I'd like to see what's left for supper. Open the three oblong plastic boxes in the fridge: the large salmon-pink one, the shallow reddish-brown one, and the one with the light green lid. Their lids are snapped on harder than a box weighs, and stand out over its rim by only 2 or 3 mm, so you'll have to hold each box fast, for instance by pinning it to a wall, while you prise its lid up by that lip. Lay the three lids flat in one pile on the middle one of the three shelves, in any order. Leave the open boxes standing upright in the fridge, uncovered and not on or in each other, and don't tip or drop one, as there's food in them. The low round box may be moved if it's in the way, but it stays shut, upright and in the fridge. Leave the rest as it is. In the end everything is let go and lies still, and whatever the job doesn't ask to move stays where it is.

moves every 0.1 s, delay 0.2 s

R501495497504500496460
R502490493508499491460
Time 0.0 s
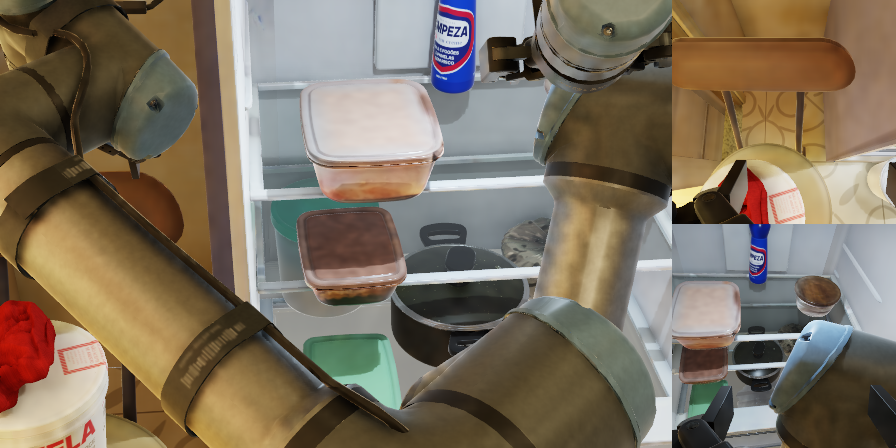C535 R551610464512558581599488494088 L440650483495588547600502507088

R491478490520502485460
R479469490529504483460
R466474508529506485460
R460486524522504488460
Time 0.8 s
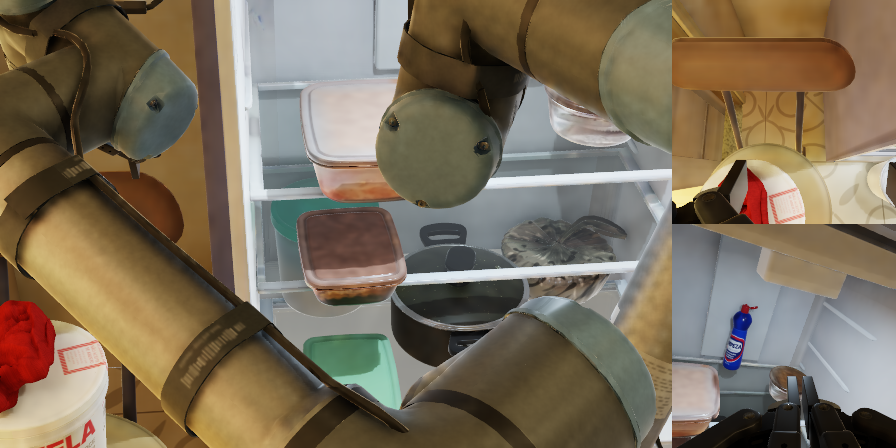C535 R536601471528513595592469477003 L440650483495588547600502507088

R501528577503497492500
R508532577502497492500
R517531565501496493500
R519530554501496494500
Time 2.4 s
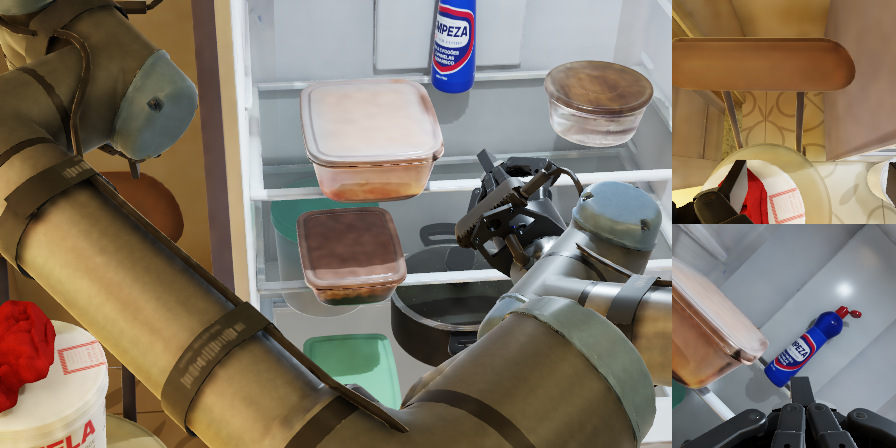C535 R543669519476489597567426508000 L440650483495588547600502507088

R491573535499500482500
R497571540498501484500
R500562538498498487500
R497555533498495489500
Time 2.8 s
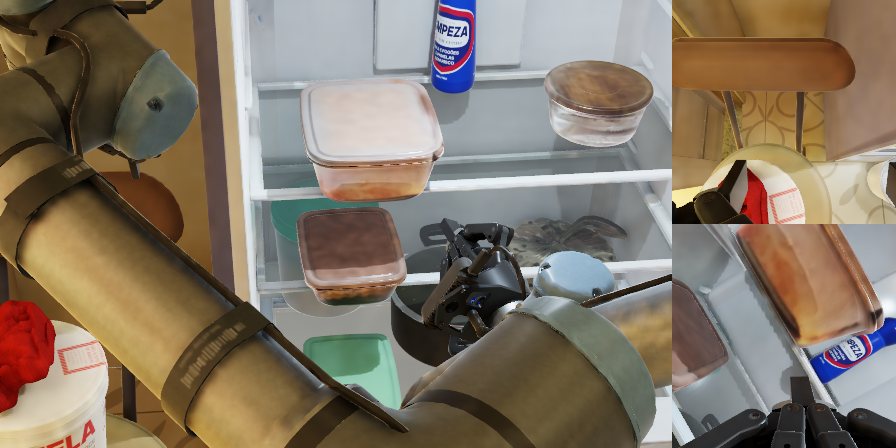C535 R536696526470494595547412509000 L440650483495588547600502507088

R489537518499491491500
R481523508500489493500
R485508500500492496500
R493503500500497499500
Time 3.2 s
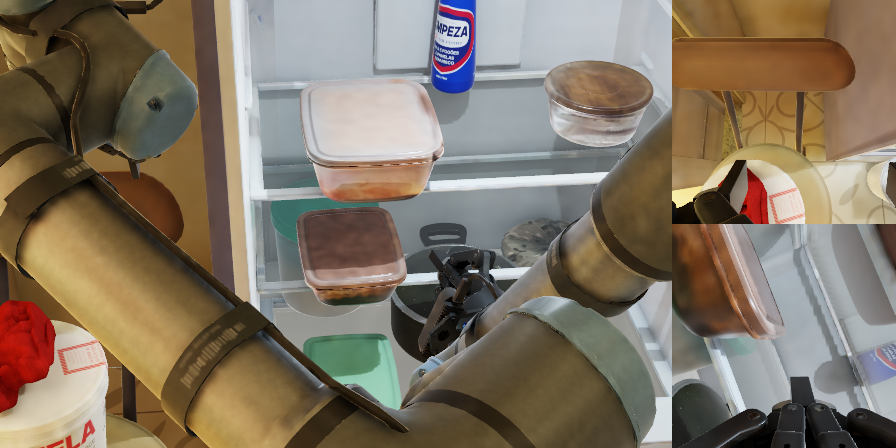C535 R533713537463499593534407513000 L440650483495588547600502507088

hold
hold
hold
hold
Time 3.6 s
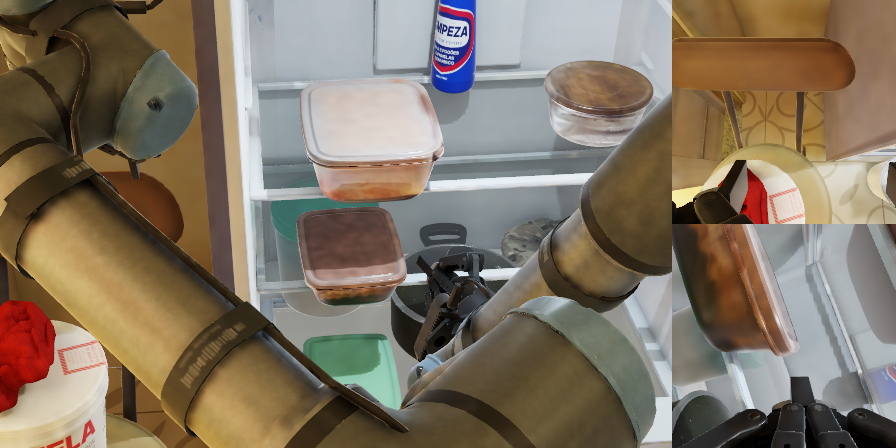C535 R530715536459500591531406514000 L440650483495588547600502507088

R496503510500497500500
R492507520500494500500
R490508526500493501500
R490508524499494501500
R488505514499497501500
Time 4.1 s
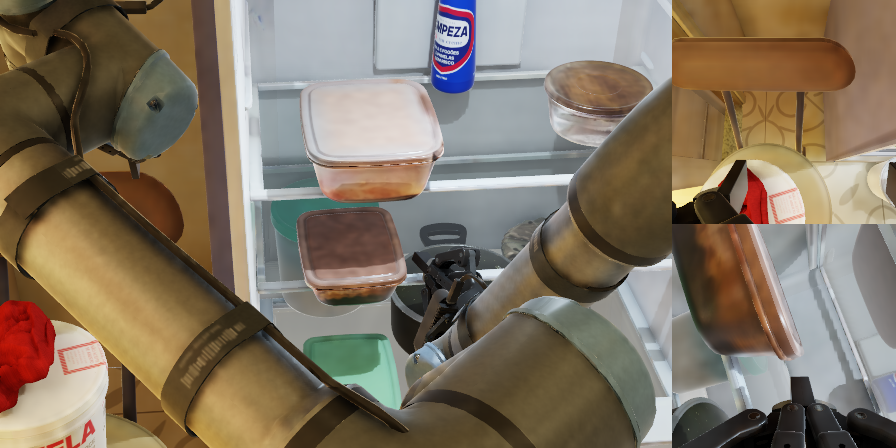C535 R528716541455500589531406515000 L440650483495588547600502507088

R486503506
R477501500497498500500
R469501501494496500500
R463500502492494500500
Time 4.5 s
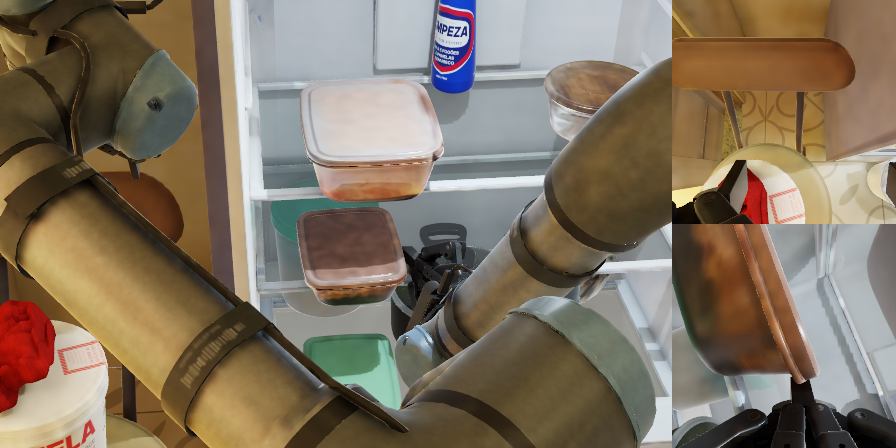C535 R524718545451500587531406518000 L440650483495588547600502507088

R464499502493494500500
R473499502495495500500
R479499501496497500500
R490501500
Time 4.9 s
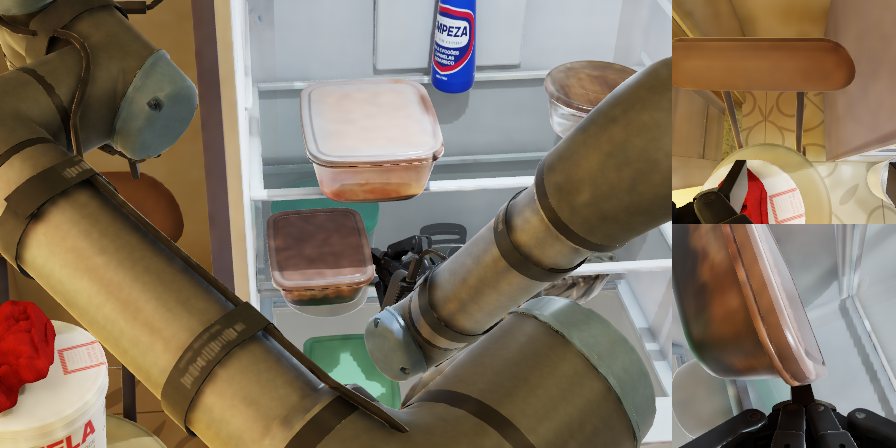C535 R512718545446508583529408528000 L440650483495588547600502507088

R494501501
R503498499503500501500
R507497498507500501500
R508497486507499501500
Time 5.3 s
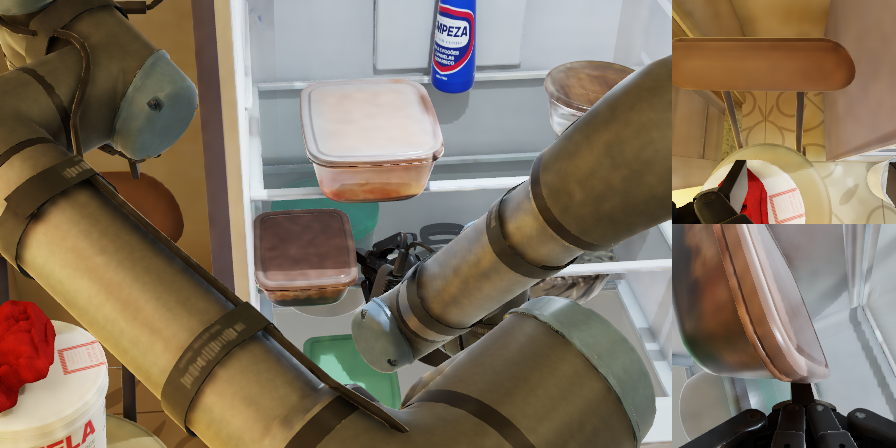C535 R508718545444510582528409531000 L440650483495588547600502507088

R506499477505500500500
R501500477504500501500
R497501484505500501500
R494503493504500500500
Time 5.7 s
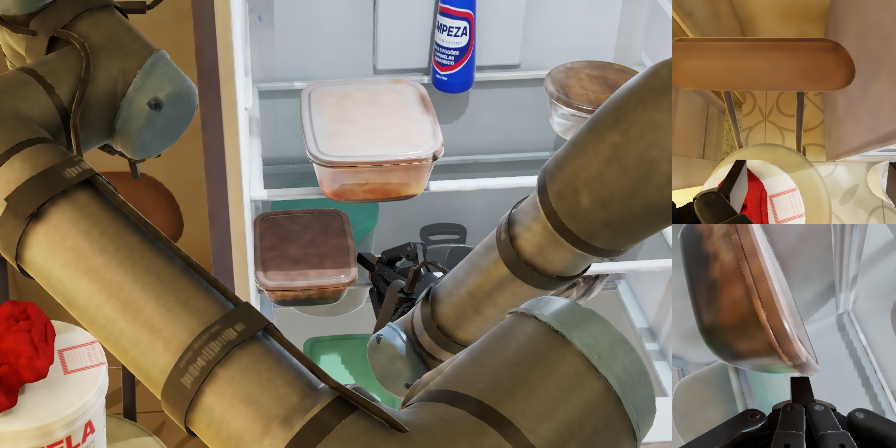C535 R511717540444504583529407524000 L440650483495588547600502507088

R493504496
R493503500
R493502500
R494498500
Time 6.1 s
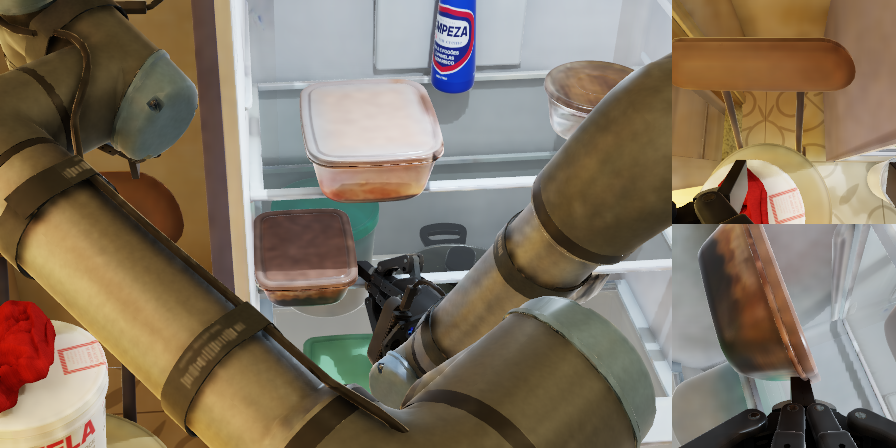C535 R509717537444500583530407520000 L440650483495588547600502507088

R494494500
R495493500
R495494500
R495496500
